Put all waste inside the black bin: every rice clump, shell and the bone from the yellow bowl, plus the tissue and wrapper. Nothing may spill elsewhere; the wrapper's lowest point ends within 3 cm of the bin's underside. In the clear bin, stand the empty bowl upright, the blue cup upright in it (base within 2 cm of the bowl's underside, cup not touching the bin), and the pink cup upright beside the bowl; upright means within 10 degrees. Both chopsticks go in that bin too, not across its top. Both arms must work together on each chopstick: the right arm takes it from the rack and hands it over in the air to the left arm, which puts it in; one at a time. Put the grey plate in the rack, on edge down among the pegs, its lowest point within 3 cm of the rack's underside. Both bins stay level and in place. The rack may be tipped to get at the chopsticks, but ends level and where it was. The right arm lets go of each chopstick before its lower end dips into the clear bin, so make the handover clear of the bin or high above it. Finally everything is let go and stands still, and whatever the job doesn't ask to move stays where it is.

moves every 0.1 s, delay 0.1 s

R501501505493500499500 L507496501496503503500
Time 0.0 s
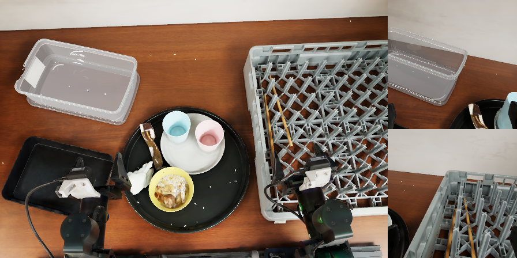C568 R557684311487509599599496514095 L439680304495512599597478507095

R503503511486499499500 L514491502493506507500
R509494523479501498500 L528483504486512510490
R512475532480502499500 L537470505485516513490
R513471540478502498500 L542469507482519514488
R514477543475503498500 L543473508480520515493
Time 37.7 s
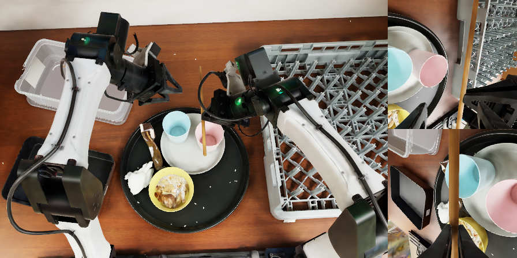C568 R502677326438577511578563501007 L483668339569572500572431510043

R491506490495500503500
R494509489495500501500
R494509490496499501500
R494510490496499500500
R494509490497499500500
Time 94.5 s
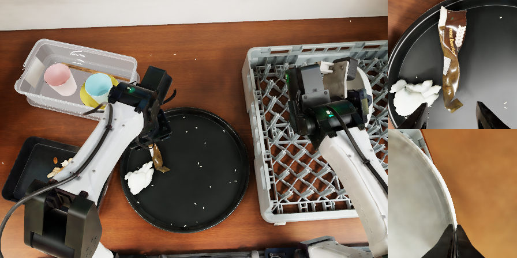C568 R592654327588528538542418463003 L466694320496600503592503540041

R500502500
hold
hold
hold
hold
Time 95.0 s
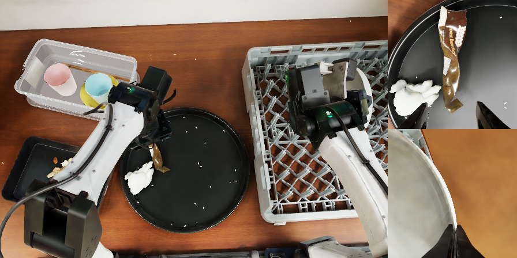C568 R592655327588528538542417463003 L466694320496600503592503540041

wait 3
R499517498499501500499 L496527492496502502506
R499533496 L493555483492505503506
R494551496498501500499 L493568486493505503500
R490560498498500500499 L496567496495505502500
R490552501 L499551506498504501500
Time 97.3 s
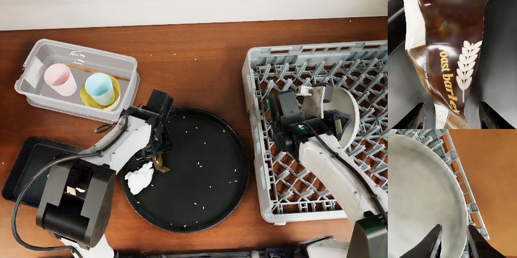C568 R590678327588528537542418462022 L466719321496600504594503535046

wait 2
R475486510513501506500 L501500500500500500460
R450472520525502512500 L501500500500500500460
R451466512518502507500 L501500500500500500475
R469467495505503500500 L501500500500500500479
R488480492503504500500 L501500500500500500480
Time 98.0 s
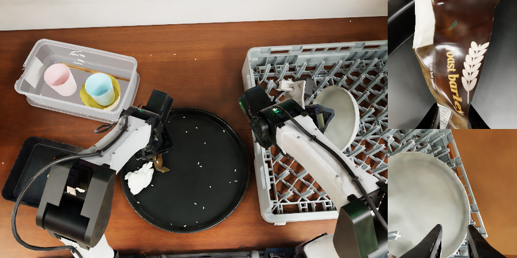C568 R578674328587530539544417465022 L466720321496600504594503535021

R493490502510504504500 L501500501500500500480
R497493506511503505500
R498494505507501503500
R498494504505501502500
R498494504504500502500
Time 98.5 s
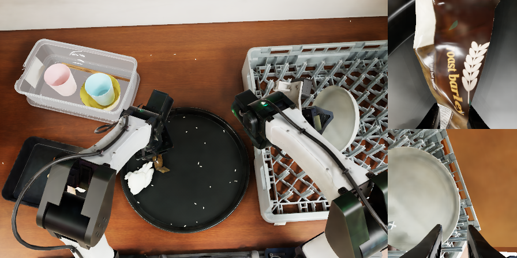C568 R576670325589528536541416465022 L466720321496600503594503535021

R498495504503500501500
R499497502
R500498502
hold
hold
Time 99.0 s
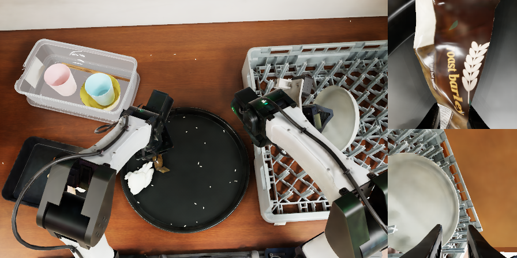C568 R575669326589528537542418462022 L466720321496600503594503535021

hold
hold
hold
L500498501
hold
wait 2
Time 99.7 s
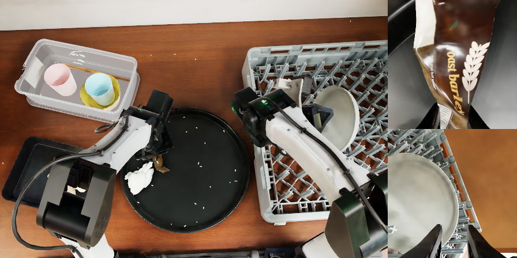C568 R575669326589528537542417463022 L466720321496600503594503535021

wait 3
L502485505502500499490
L504470509504500498490
L506445514506499497490
L507424516509499497490
L496412511510495496490
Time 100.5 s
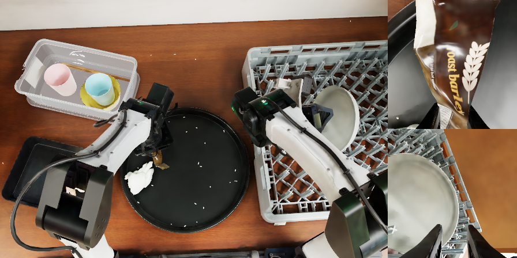C568 R575669326589528537542417463022 L466711322495600502594504535021

L484412503509491497490
L457439482503482499490
L435463468499475500490
L422483461497470500490
L421495458497470500490
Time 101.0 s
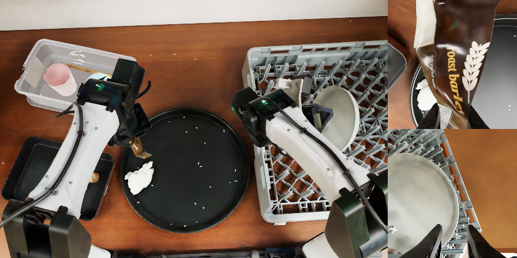C568 R575669326589528537542417463022 L456685319495600505587502549021

L423501459498470499490
L425502459499470499490
L427502459500471499490
L429502459499472499490
L437515458497474498490
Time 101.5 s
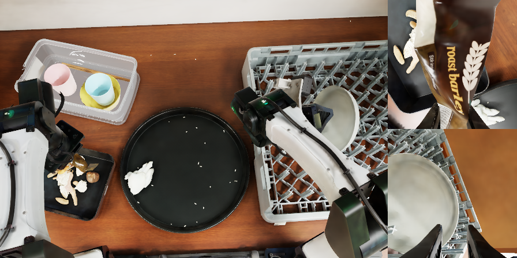C568 R575669326589528537542417463022 L418683303493600501551502586021

L444527457496476497490
L469553463494484495490
L489572471493492494490
L504577481494498494490
L505569488496500496490
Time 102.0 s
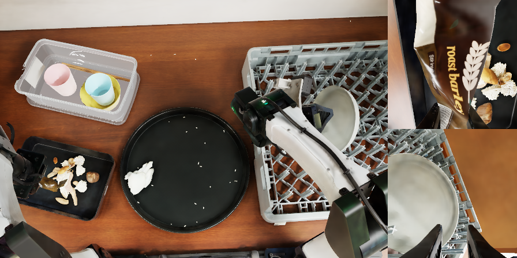C568 R575669326589528537542417463022 L399699291495600497525504597021

L500546497500501499490
L498531501502501500490
L499517498502500500522
L503511494500500499522
L506509491498500498517
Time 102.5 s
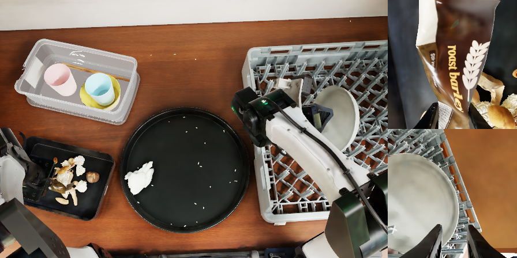C568 R575669326589528537542417463022 L397713293493600500525502597032

L505508492
L505508491
L505508492
L504506493
L502503496
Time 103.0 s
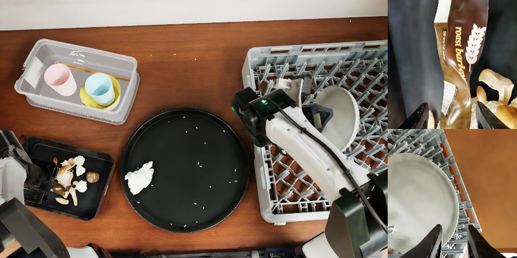C568 R575669326589528537542417463022 L398715291494600499525503597041

L501501498
hold
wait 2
L498486505502502501500
L495471509504505502500
L507466509504517502500
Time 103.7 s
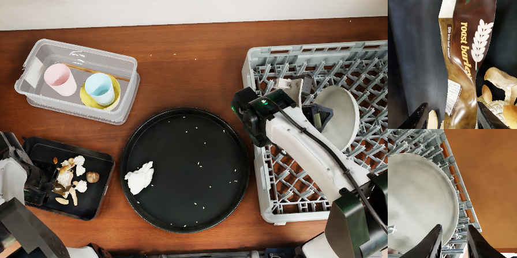C568 R575669326589528537542417463022 L399715290495600497526504597041

L516462512505527502500
L528469511503536501507
L533476513503542501507
L534480514504544501507
L536482511503545501500
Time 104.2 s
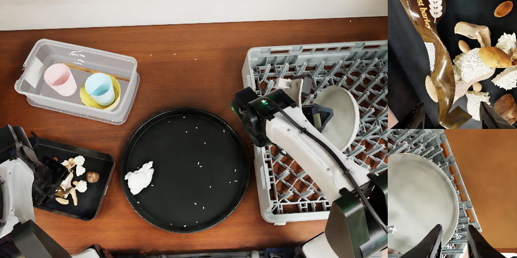C568 R575669326589528537542417463022 L407706291495600499558504581048

L538486507502545500505
L540489505501545500500
L540489504501545499505
L540489503501545499500
L540489503501545499505
